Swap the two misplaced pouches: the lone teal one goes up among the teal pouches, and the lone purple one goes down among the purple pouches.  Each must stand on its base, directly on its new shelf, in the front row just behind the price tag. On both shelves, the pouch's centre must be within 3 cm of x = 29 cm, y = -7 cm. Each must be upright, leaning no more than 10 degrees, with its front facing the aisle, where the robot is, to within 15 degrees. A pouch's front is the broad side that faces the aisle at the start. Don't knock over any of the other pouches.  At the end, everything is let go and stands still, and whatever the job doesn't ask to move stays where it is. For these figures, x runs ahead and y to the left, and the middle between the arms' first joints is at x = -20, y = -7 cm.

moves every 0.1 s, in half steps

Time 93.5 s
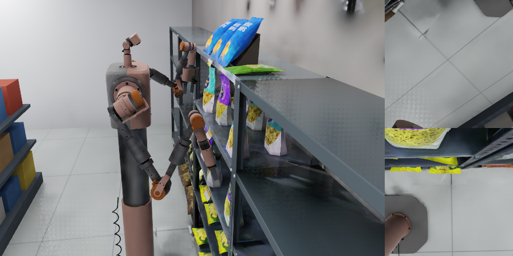C520 R522682595531595503513499401078e464683574 L489638803488599497447491416078e466632838

R498496507503488490500 L507502502498514494500
R495494517504474482500 L515504499496528489500
R491494518506470481500 L516506497493530487500e478490529
R491492518508472480500 L516506497493530487500e468484543
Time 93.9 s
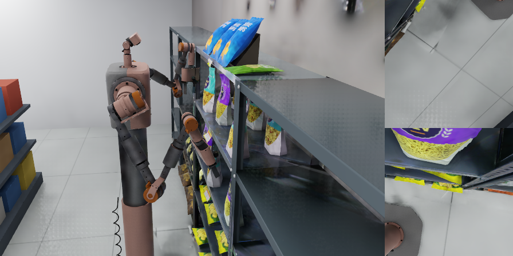C520 R522680598542590513531499405078e457685570 L491639803495600494430493429078e464632840

R493492517508472480500 L513508502493528487500
R491492518510472481500e439492411 L512508498491530486500
R490492520513472483500e434468356 L511510496489530487500e470508523
R490492514509470482500 L513512493487528488500e467508527
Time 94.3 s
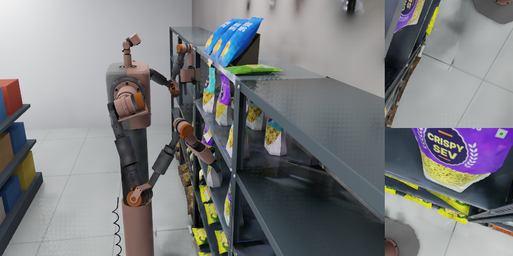C520 R521676603552580530551499414078e444683554 L494641802504599487415496447078e459634844

R488492515509470484500 L509514495485526488500
R488490519514472485500 L507514491483526487500
R490488520516476486500 L507516489481524490500
R490488520517476488500 L506518487480522490500
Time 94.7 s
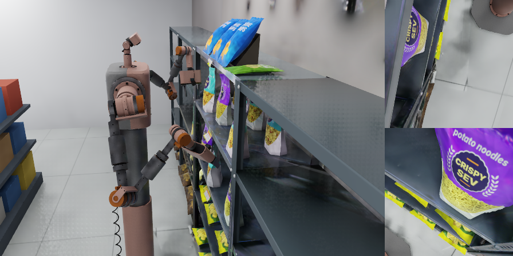C520 R519673607554570548569497427078e431681545 L496643801510596474406500465078e452640846

R490488520516478490500 L503518484478520493500
R491488518516480492500 L500520483479516495500
R492484520516482492500 L498520482479512495500
R494484519515484495500 L496520482479510495500
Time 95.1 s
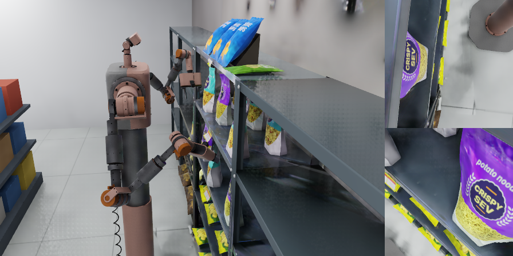C520 R518669612550560562579497439078e424681545 L496647798511591459403501476078e447648845

R492484520515484495500 L496522482482510496500
R494482519513488495500 L496520482482506496500
R494482519513490495500 L493518481482504498500
R494482519513490495500 L491518482484504497500
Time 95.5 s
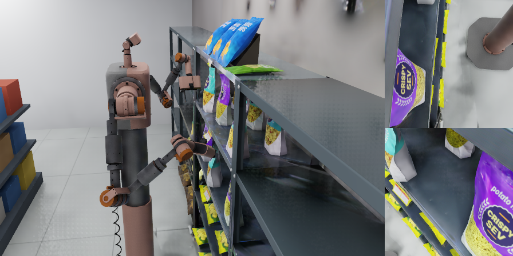C520 R516665616547551572585497447078e423682547 L495651795512584447402501480078e441655842

R494482519512490498500 L493518481484504497500
R496482518510492499500 L493518481484502497500
R496482518510494499500 L491516482484500497500
R494482519509494497500 L492516484485500499500
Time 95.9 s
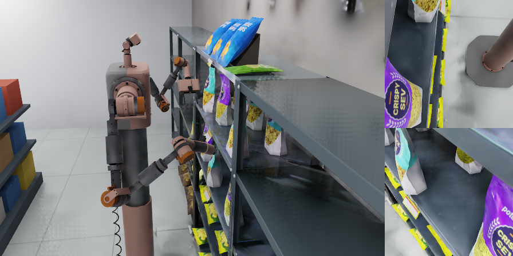C520 R515661619544545578588498452078e424683549 L494654792514578438402502480078e436662838

R496480518508494497500 L492516484485500499500
R496480518508494499500 L491516482485500499500
R496480518508496499500 L491516482485500499500
R494480519508496499500 L491518482484502497500
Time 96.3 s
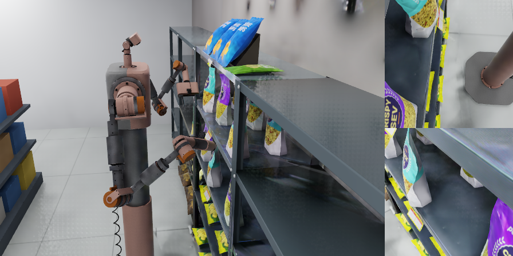C520 R515656623542540581589498455078e426684551 L492657789515570431402501480078e431668834

R494480519508496499500 L493516481486502496500e484532465
R496480518508496499500 L491516482487500498500e485530465
R496480518508496499500 L491516482485500499500
R494480519508494499500 L494516483485500499500
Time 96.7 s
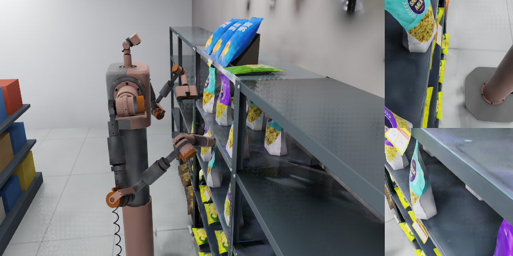C520 R514652626541536584590498457078e428684553 L491660786516564425402501480078e427674828

R496480518508494499500 L494514483487500498500
R496480518508496499500 L491514482486500496500
R496480518508496499500e507500502 L491516482484500497500
R496480518508496499500e507500502 L493516481485500499500
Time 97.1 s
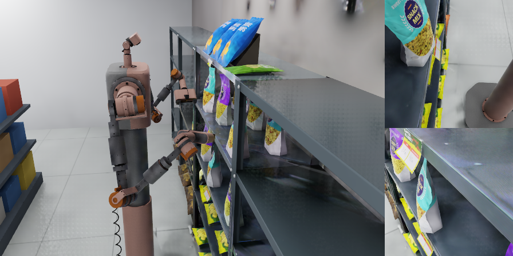C520 R513647630538530587592498460078e430685555 L490663783518555418402501479078e422679822

R494480519508496499500 L493516481485500499500
R496480518508496499500 L493516481484500497500
R497482520508496499500 L494516483484500497500
R497482520506496500500 L495516480485500499500
